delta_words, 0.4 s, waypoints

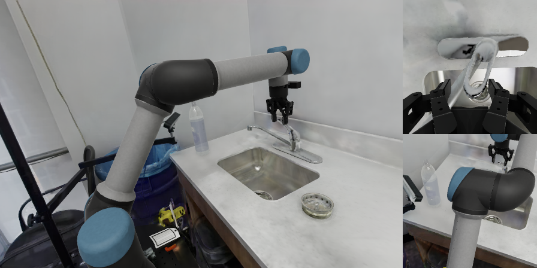R 306 288 845, 0 100 0, 39 0 -92, 55. Camera 452, -5 33 94, 99 16 0

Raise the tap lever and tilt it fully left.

R left 1 up 4 away 2 tipaway 0 close 1
